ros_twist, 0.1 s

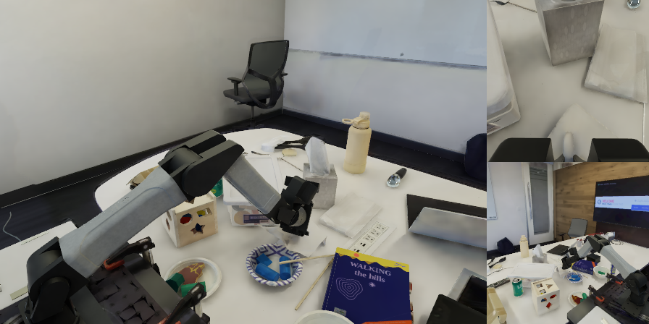R 612 -57 56, 76 27 -59, 32 -95 -2, 7. Camera -23 -464 656, 64 63 -45, 70 -72 -2

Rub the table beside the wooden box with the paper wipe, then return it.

twist: {linear: {x: 0.099, y: -0.038, z: -0.030}, angular: {x: -0.02, y: -0.07, z: -0.10}}
gripper: {position: 0.000}
